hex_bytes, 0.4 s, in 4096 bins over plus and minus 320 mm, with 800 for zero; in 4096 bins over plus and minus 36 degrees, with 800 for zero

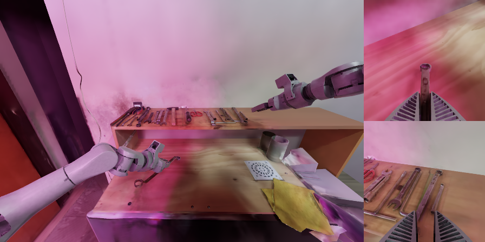R 383 236 649, -21 55 81, 97 1 25, 27. L -87 523 586, 34 65 68, 84 12 -53, 15. Base. Camera 611, 0 41 91, 100 1 0

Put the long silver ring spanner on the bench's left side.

800800800800800800C587A563E8E7C3DA4F3D1FFF800800800
